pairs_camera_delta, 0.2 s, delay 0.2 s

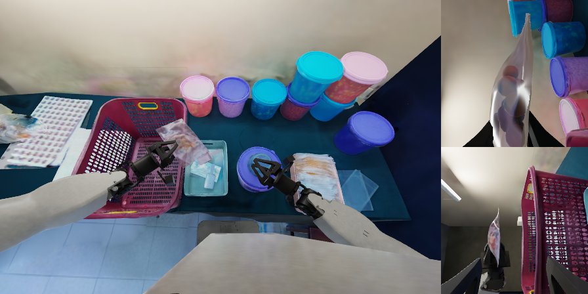R 129 63 573, -77 -57 29, 1 45 89, 59. L -150 -8 542, 76 -55 34, -12 38 92, 24. Base. Head 0 63. Camera 894, 0 -44 -90

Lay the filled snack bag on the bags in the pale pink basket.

R: position x=+0 y=+0 z=+0 grip=+1 | L: position x=+48 y=+0 z=+16 rotation rx=-1.1 ry=+1.2 rz=-3.6 grip=-8
